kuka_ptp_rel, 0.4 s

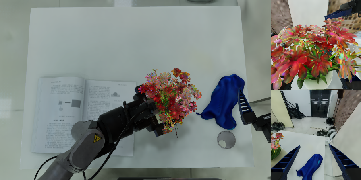R joints 29 -9 -32 -132 98 -50 34, 338 -326 242, 93 24 -28, 25 -97 2, 102. L joints -4 23 -33 -106 -106 -32 -25, 320 -89 144, 38 -89 -27, -92 -39 0, 98. Camera 172 23 1043, 21 0 -98, -2 -100 0

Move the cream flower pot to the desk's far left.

L: PTP_REL {A1 0.05, A2 0.08, A3 0.01, A4 -0.02, A5 0.15, A6 0.04, A7 0.14}
L: GRIP(57.3)
